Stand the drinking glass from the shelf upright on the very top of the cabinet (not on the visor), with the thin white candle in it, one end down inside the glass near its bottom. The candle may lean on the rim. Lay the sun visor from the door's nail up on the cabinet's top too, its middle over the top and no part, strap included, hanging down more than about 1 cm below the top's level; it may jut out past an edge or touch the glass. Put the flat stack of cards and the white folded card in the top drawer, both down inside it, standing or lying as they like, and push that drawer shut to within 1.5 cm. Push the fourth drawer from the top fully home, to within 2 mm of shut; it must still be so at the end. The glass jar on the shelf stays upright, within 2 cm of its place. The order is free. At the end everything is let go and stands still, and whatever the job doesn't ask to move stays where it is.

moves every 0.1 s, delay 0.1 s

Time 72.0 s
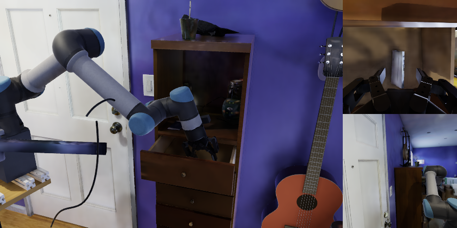C520 R536632487535594499587467463066

R471427521517494506500
R469428533527491509500
R468430543534489511500
R468437552537488511500
R470443557538487509500
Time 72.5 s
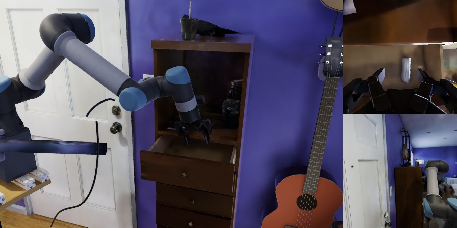C520 R527613495527594520592481464068

R473456563534487504500
R476468567531488500500
R480482570526489495500
R482493573522490492500
R485500567518491491500
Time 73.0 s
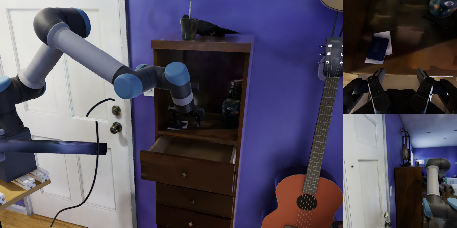C520 R520603514518582554596496473068

R488505561514492491500
R493511549510494492500
R497517539507496494500
R499518527504498496500
R501520518502499498500
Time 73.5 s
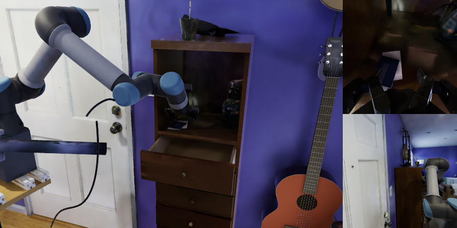C520 R517606531520572567598492479068

R501518511
R500515506
R500510504
R500506502
R500503501
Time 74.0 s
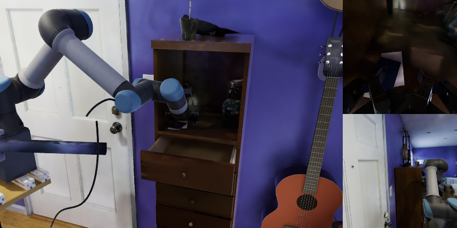C520 R517611535520571567598491480068

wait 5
R502501499
R505501498
R510501495
R514501493
R517502491
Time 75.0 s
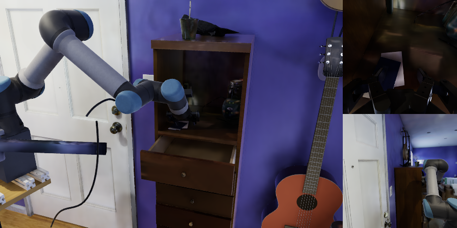C520 R518611535520571568598491480068

R518502489
R519502488
R520502487
R520502487
R519502486
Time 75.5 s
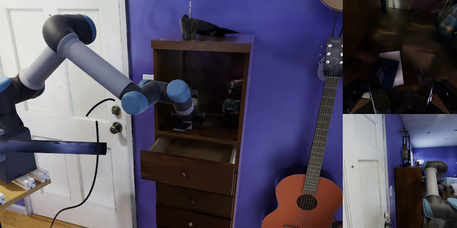C520 R523611532520571568598491480068

R514493489
R509483491
R500479494498503501500
R493477495496506503500
R480479496491513507500
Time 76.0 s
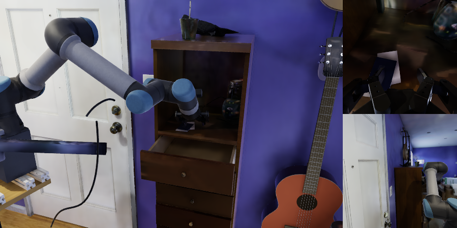C520 R527609530520571567598492480068

R469482497487519511500
R466485498485521512500
R466487499486521512500
R475489499489515508500
R484491499493510505500
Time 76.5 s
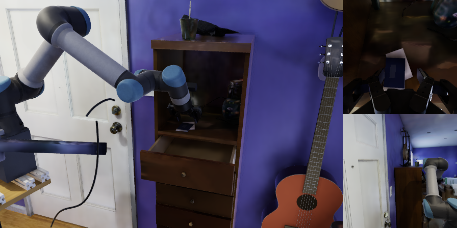C520 R519606529522581555593500464068

R491493499496506502500
R496494500498503500500
R499494500
R500494500
R500494500
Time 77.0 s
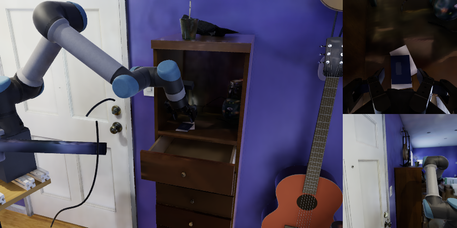C520 R516605529522584550590501457068

R500496500
R500497500
hold
hold
hold
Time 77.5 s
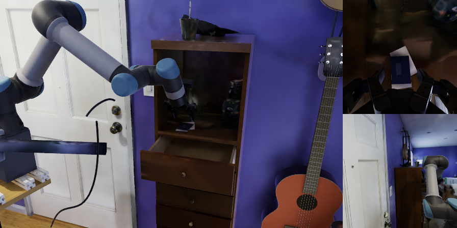C520 R516603529523584549590500457068

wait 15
R503509505500497500493
R505517511500494500493
R506523513500493500493
R506526514500493500490
R505523511500495500500
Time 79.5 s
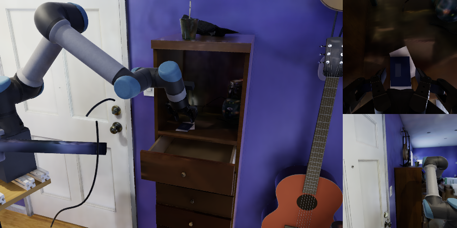C520 R517607531521584550592500460061

R503520508500496500500
R502514506
R501508504
R501504503
R500502502
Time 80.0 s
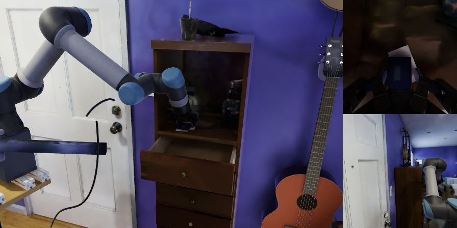C520 R518612532519584551593501464058

R500501502
R500500502
R500500502
hold
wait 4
R500500500500501500460
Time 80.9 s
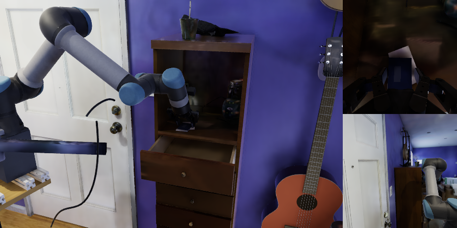C520 R518613533519584551593500464058

R500500499500501500460
R500500500500501500460
hold
R498489497500500501460
R498480496500500501460
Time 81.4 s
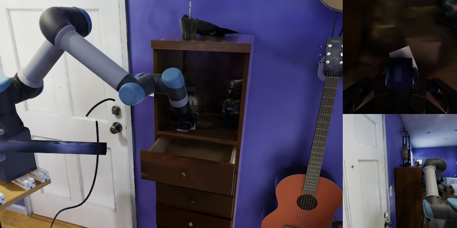C520 R518612533520584551593500464049

R497477490499501501460
R497475484
R495478470497503501490
R494482457495504501490
R491485441493506502490
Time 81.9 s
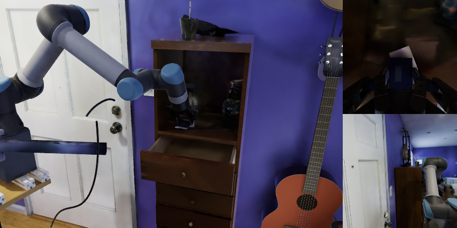C520 R517608530519584550593501463049

R489488429492507503490
R488489423491508503490
R487490420491509503490
R488495429492508503490
R489500438493507503490
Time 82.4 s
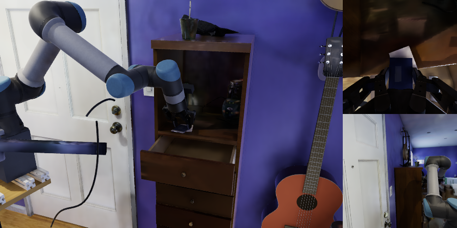C520 R513606510519589542590501456049

R492511452494505502490
R494520462496504501490
R496535475497502501490
R498549484
R501557496
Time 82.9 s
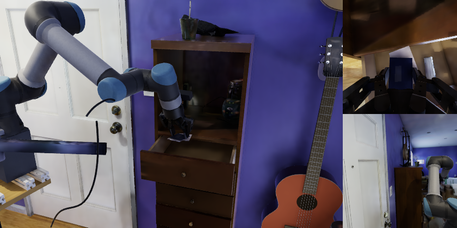C520 R510610497520591536587501452049

R503561504
R506561512
R508559519
R509553520
R508548519
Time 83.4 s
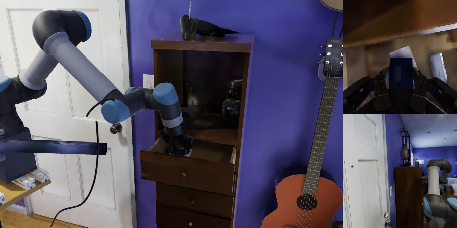C520 R512628498519591536587501451049

R506539514
R505532510
R503522505
R502514502
R502507501
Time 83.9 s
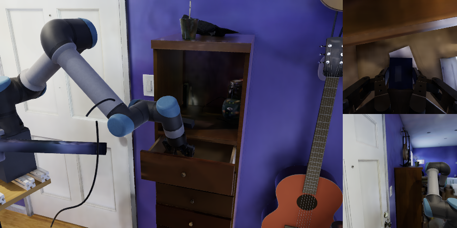C520 R513639502519591536587501451049

R501503500
hold
hold
hold
hold
R500500499500500500522
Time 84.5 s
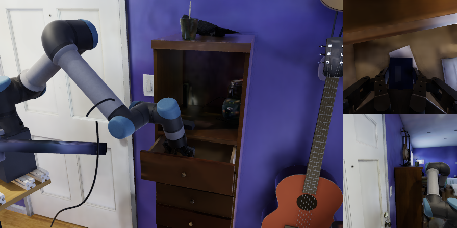C520 R514640503519591536587501451049

R500499499500500500522
R499488496500500500522
R498476492500500500522
R496455485500500500515
R494437478
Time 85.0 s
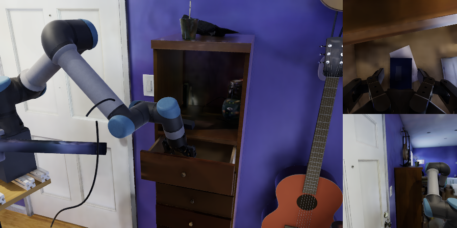C520 R513639502519591536587501451070

R487424468501502499500
R482415459501503498500
R476419454502503496500
R473424451502503495500
R471440448499499489500
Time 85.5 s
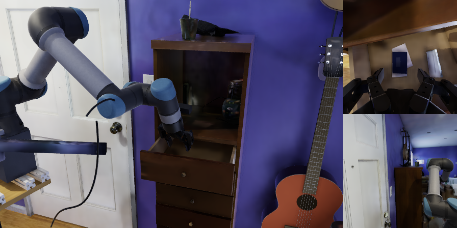C520 R509618493520591536586501450070

R470453446497495484500
R471469443493489475500
R471481440491484469500
R474493444490482467500
R476501449489482468500
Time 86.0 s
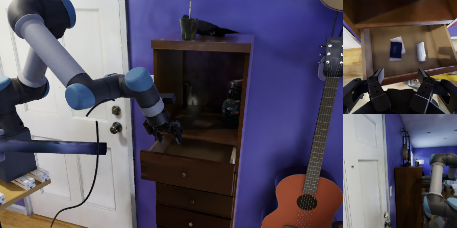C520 R500607476535587535588482456070

R481512460491485473500
R485520470492488479500
R490536482495492486500
R494551492497495491500
R497555499498498495500
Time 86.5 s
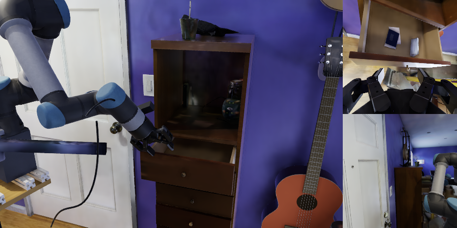C520 R495611465551579533586456472070

R499554504
R501543511
R503532517
R505521524
R506513529
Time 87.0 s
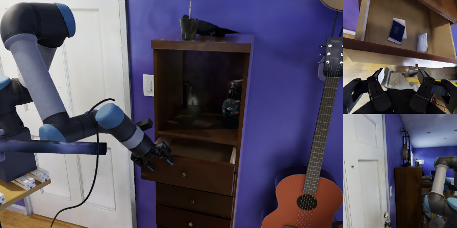C520 R495625467553578532584453474070

R509507539
R512504548
R515502558
R517501565
R518501569
